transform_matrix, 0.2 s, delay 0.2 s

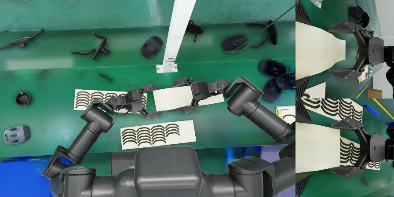R 331 -95 59, -9 73 -68, 99 13 0, 102. L 325 -49 54, 12 -92 -38, -99 -13 0, 101. Camera 158 34 1113, 17 -1 -99, -4 -100 0
right matrix: -0.089 0.992 -0.093 0.331 0.675 0.129 0.726 -0.095 0.732 0.002 -0.681 0.059; gripper: 0.102
left matrix: 0.052 -0.992 0.116 0.325 -0.373 -0.127 -0.919 -0.049 0.926 0.005 -0.377 0.054; gripper: 0.101

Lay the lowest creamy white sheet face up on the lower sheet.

right matrix: -0.089 0.992 -0.095 0.331 0.675 0.130 0.726 -0.095 0.732 0.001 -0.681 0.059; gripper: 0.108
left matrix: 0.052 -0.992 0.116 0.325 -0.373 -0.127 -0.919 -0.049 0.927 0.005 -0.376 0.054; gripper: 0.096
